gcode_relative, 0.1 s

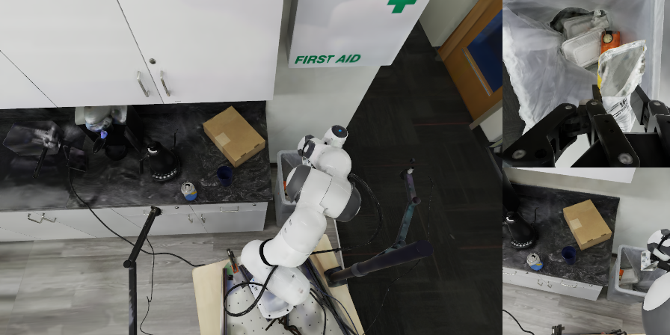R 477 -398 98, 8 4 -100, 35 94 7, 34. Camera -60 96 1356, 43 -11 -90, -25 -97 0

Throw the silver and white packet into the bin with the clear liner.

G91 G1 X0.0 Y0.0 Z0.0 A0.0 B0.0 C0.0 S0.1
